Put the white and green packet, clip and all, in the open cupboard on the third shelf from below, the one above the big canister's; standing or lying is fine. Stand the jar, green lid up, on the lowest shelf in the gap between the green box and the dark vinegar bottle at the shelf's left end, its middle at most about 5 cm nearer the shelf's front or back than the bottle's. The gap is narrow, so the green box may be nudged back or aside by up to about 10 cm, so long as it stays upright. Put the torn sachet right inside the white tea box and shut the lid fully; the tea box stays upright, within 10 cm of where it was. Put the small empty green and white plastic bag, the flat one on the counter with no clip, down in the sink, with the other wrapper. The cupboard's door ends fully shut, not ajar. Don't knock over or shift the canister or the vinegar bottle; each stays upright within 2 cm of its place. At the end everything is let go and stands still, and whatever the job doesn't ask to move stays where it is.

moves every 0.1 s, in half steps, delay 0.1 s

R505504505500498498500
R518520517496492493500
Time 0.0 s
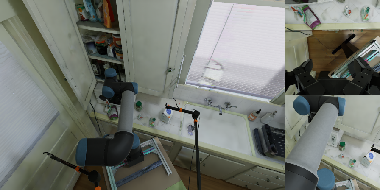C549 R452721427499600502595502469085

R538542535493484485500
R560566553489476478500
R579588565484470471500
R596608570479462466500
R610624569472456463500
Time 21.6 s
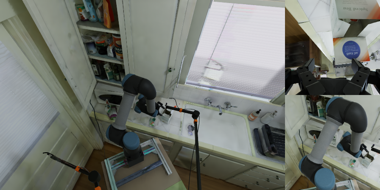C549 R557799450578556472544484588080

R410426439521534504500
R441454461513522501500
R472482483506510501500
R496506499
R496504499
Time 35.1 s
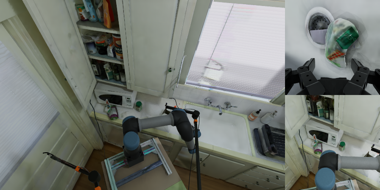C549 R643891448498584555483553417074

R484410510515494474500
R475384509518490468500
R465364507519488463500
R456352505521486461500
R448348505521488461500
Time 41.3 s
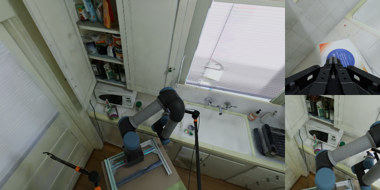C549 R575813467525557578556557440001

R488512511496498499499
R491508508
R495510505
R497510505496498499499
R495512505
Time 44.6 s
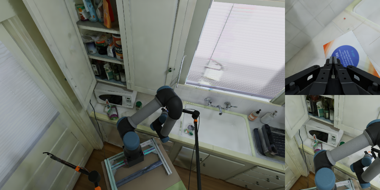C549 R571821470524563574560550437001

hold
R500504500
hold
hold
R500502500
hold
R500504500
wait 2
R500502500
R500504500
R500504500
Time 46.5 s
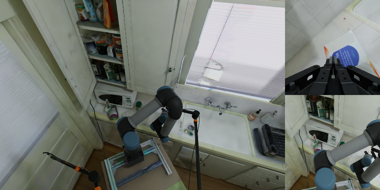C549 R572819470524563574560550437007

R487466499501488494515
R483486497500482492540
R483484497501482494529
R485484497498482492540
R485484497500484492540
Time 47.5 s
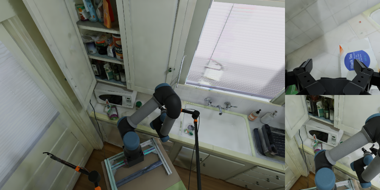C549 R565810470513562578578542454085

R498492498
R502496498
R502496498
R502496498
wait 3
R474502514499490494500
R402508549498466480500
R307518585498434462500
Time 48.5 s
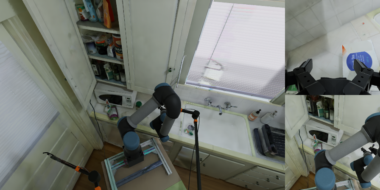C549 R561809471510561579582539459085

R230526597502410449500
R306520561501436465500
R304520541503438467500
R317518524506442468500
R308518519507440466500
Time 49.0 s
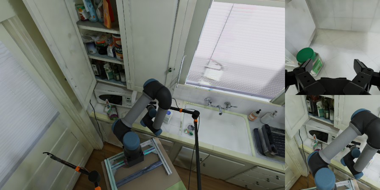C549 R517812486487560579599511508085

R407510503505470483500
R473506497501492496500
R496506499
R496506499
R498506498
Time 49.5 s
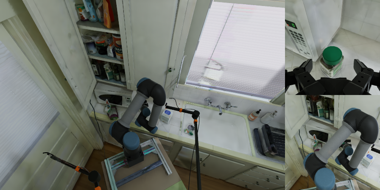C549 R499813488478560577596500528085

R498504498
R498504498
hold
hold
hold
hold
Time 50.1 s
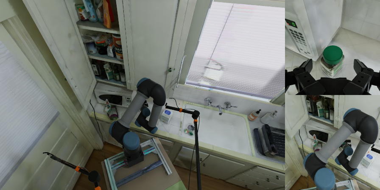C549 R499814488478560577596500528085

R498508509
R495518515
R494524522
R494526522
R495524524
R494526522
R494524522
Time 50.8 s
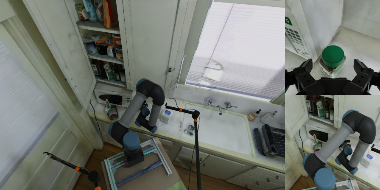C549 R498819492478560577596500528085

R495520517
R494518520
R494518522
R494520528
R494520528
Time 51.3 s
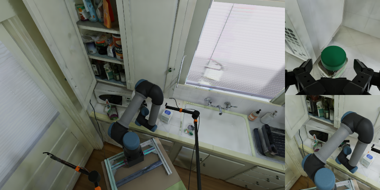C549 R496824496478560577596500528085

R493522526
R493522526
R493522526
R494516520
R497514515
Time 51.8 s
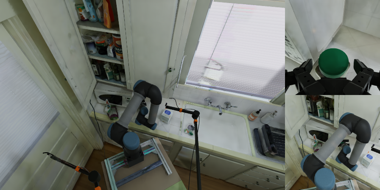C549 R495828502478560577596500528085

R499510513
R498510511
R498506509
R499506506
R499504506
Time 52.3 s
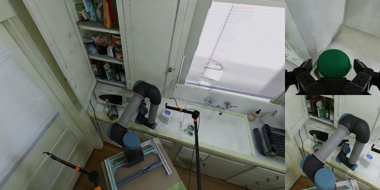C549 R494830504478560577596500528085

R499504504500500500460
R498502502500500500460
R500500502500500500460
R500500502500500500460
R500498500498500500460
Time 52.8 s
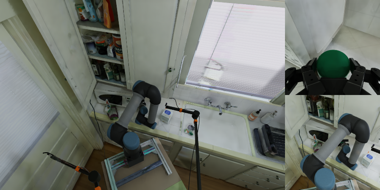C549 R494830505478560577596500528064

R502500500498500500460
R502498498498500500460
R502500502500500500460
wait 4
R502456489
R502412479
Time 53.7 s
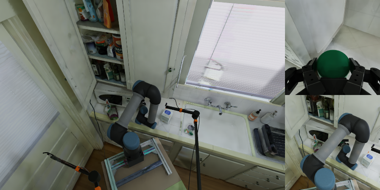C549 R494830504478560576596500528063

R486382464
R475386460502502498490
R462392453
R459392451
R455394450502500498490
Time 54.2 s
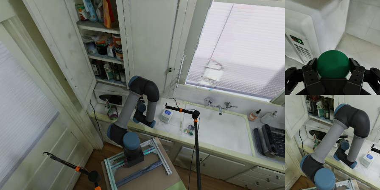C549 R489807496479561576596500527063

R455394450501502496490
R453394451
R453394451
R453394451502500498490
R453394449
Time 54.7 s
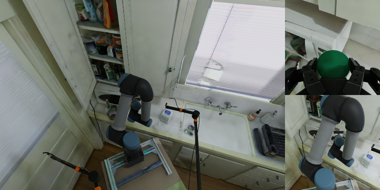C549 R478785484481561577597498526063

R453396449501502496490
R453396449
R453394449
R455394448502500498490
R471430467
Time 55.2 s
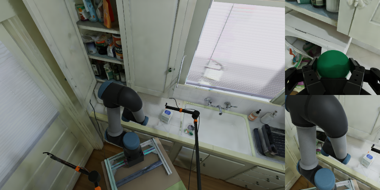C549 R467760471483562577597496525063

R487468486
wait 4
R496494509
R488488533
R474476571502500500490
R452466606504502499490
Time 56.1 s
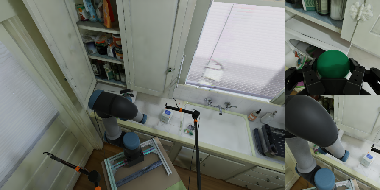C549 R464754474483562577597495525063

R425456632506502499490
R394452647506502501490
R359446650509500502490
R329444642511500506490
R311444621512502508490
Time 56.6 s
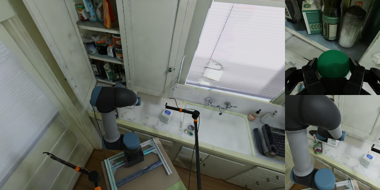C549 R438743505484557581597495523063

R307450595512502510490
R320458568510502510490
R354468543508500509490
R405480524506500507490
R457490511
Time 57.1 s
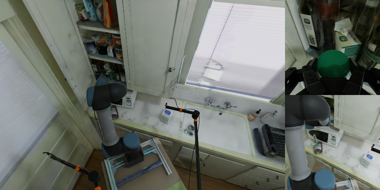C549 R404735520481550585597499522063

R489498504
hold
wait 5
R497502513
R495504524
R492504532
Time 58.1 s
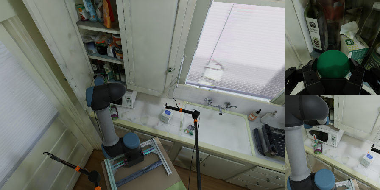C549 R400734522480548585597500522063

R492504532
R493504534
R493506534
R494506530
R494506530
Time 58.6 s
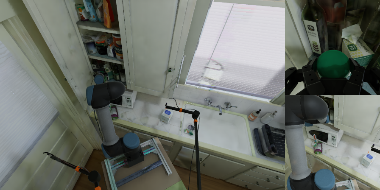C549 R398735529480548585597500522063

R494504532
R495504534
R495504534
R495506534
R493506534
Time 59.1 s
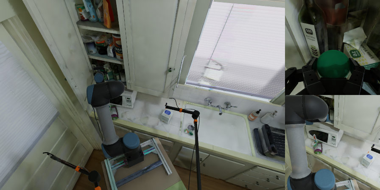C549 R396736536480548585597500522063

R494506532
R494504530
R496504531
R495504534
R495506534
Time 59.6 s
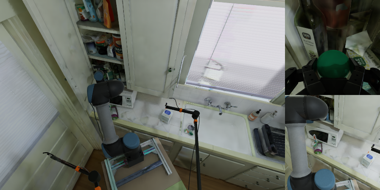C549 R394736542480548585597500522063

R495504534
R498504529
R500504520
R502504512
R502502508
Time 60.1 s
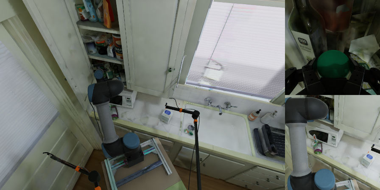C549 R393737548480548585597500522063

R504502507
R504504507
R504504507
R501502506500500500515
R503500504500500500515
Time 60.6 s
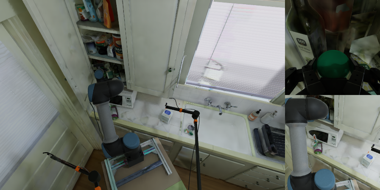C549 R393738549480548585597500522063

R503502504500500500515
R502500502500500500511
hold
hold
hold
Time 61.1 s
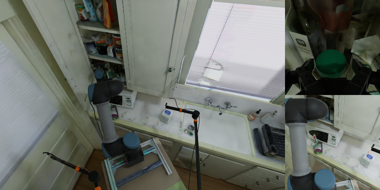C549 R393738550480548585597500522078

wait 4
R508484472
R513466444
R519450423
R517446423
R516446421
R516444419
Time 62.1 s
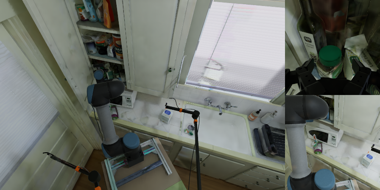C549 R397729535480549585597500522078

R519438412505486497496
R521430406513470493500
R524426401518458490491
R527424403518458490494
R529422402518460490490
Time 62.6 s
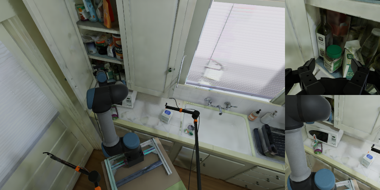C549 R402716517467544584592494539072

R529422402519460492495
R528422400519458492491
R528424400517458492495
R519450435511474494495
R508478472505490497500
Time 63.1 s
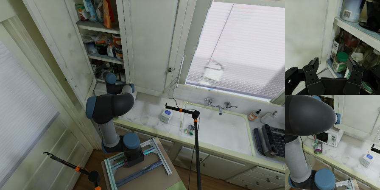C549 R408699495444536575574482564060

hold
hold
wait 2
R499514504498498498500
R502552518495492495500
R505604534490486492500
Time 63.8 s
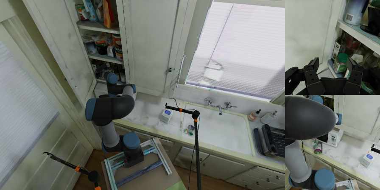C549 R409700494442536573572480567059

R512658547485478489500
R518700547481472490500
R527730539480466492500
R532746524481464498500
R536748507482462504500
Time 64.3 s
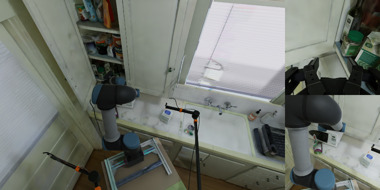C549 R412738503433548556556484581059

R538738488486466511500
R539718473490470519500
R537694462492476522500
R534662456495480524500
R528628455498488521500
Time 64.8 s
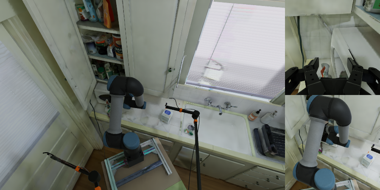C549 R421790498415542532534497594059

R521594463500492518500
R512558477500496512500
R506526489499498506500
R502508498
hold
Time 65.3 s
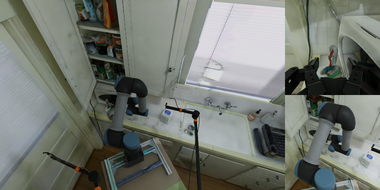C549 R423803493411535529531500595059

hold
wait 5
R495508503
R487518507
R479526508
R477526507
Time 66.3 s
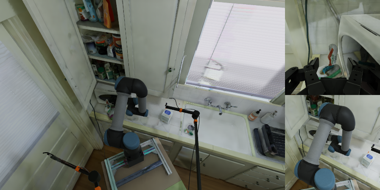C549 R422805494411534529531500595059

R476526505
R476526505
R478524504
R478524504500498500500
R476524505
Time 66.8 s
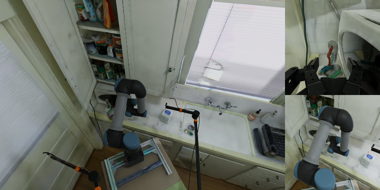C549 R418810495411534529531500595059

R475526505
R475524505
R476524505
R476522505500498500500
R478522504
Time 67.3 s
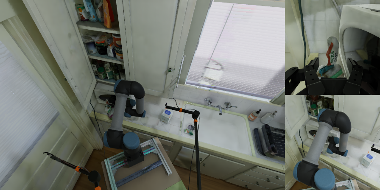C549 R413816497411534529531500595059

R484516503
R484512503
R482508504
R478508503
R480506502
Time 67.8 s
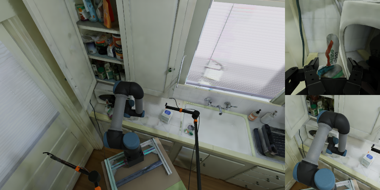C549 R410819498410534528530500595059

R482506502
R484506503
R484506501
R486506501
R488506500
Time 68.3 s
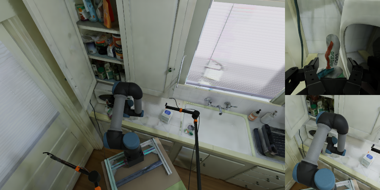C549 R407820499410534528530500595059

R488504502
R488504500
R488504500
R490504500
R492504500
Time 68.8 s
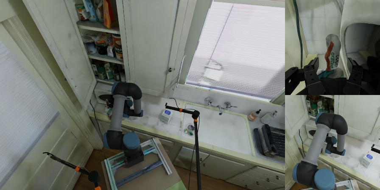C549 R405820499410534528530500595059

R492504500
R492504500
R492502500
R492502500
R492502500
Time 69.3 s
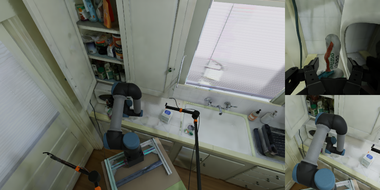C549 R404821500410534528530500595059

R492502500
R494502499
R492502500
R492502500
R492504500
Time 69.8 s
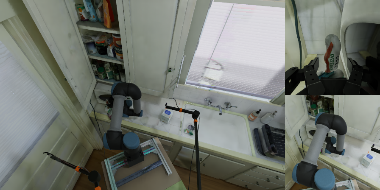C549 R403821500410534528530500595059

R492504500
R494504499
R493502497500498498460
R495500497500498498460
R496500499500498500460
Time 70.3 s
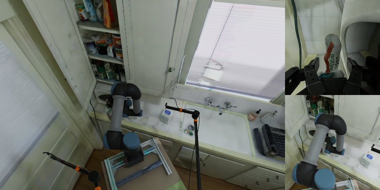C549 R403822500410535528530500595043

R498498498500500500460
R498498498500500500472
R498500498500500500476
R498498500500500500476
R500498500500500500476
